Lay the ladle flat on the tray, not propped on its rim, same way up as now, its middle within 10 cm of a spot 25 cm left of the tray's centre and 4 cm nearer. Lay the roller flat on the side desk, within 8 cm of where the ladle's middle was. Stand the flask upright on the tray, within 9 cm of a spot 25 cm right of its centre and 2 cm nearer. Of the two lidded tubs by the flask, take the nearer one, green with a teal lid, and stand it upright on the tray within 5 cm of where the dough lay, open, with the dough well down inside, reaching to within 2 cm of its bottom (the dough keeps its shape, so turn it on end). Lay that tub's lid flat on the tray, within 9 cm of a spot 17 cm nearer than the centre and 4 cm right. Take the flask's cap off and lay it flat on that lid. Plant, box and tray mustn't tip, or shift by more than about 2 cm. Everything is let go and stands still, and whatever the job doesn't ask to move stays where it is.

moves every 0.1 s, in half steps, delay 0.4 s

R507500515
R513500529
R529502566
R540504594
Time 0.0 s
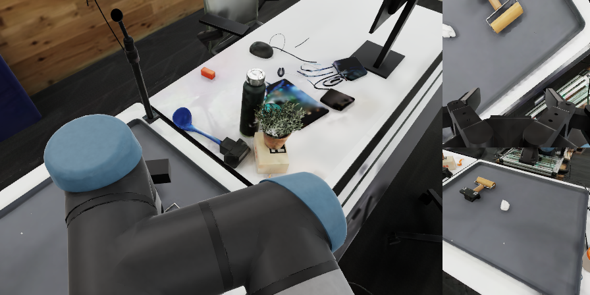C554 R475627287501600499599499510085

R553504624
R557504635
R561504640500498500500
R561506640
R560506638
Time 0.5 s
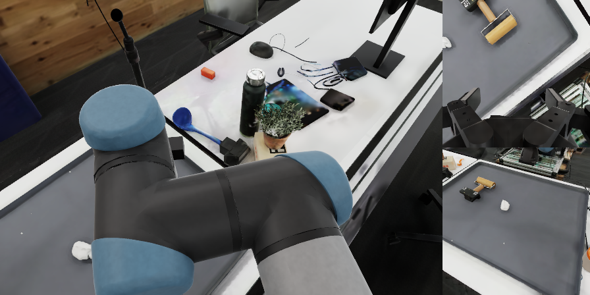C554 R480627300501600499599499510085

R561506640
R561506640
R562506640
R561506640500498500500
R561506640
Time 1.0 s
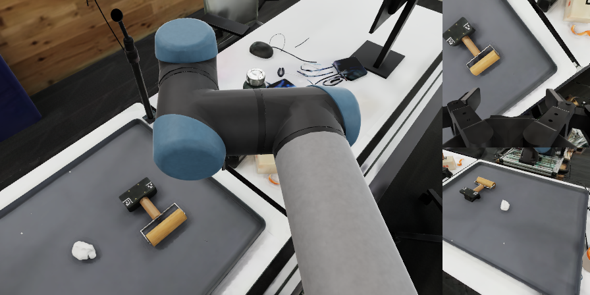C554 R495627336501600499599499511085

R561508640
R562508638
R562508638
R562508638499500503500
R560510638
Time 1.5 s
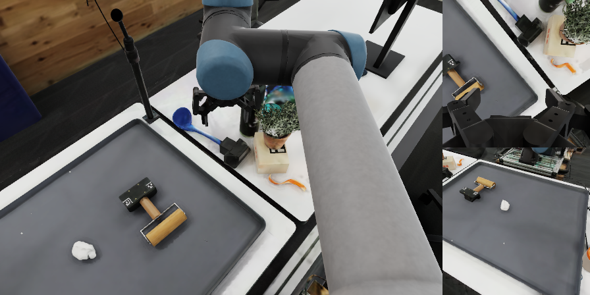C554 R509628368501600500599499512085

R562510638
R557508629500498500500
R554508619
R537510585
R527510559
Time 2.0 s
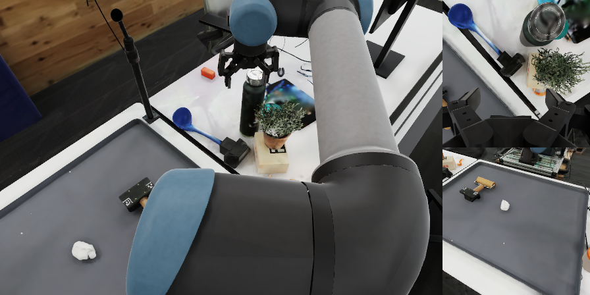C554 R521628397500600500599500512085

R513508523
R507508508
R503508497
R501506497
R502504499
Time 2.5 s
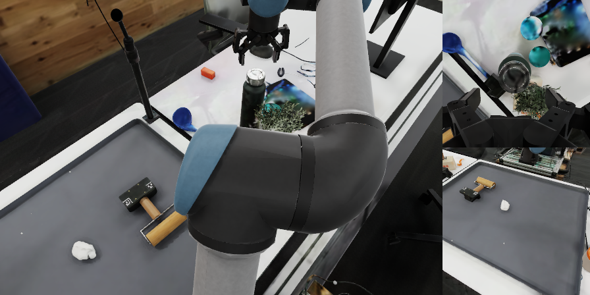C554 R530629419500600501599500513085

R501504497
R502504499
hold
hold
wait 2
R498512501
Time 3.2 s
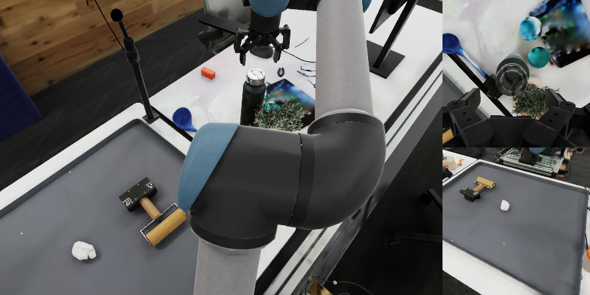C554 R530630419500600500599500513085

R497524503
R495544504
R493554504
R492556502
R494546502
R494530500
R494520500
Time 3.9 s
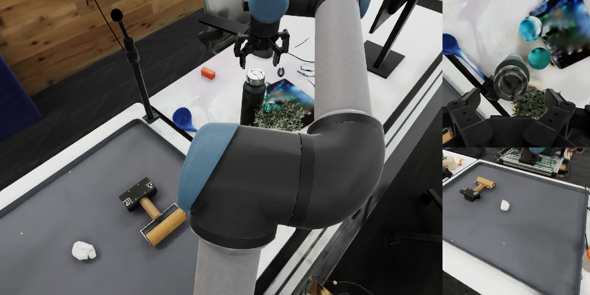C554 R531635420500600500599500513085

R494510500
R496506499
R495504497
R495502497
R496502499500500500460
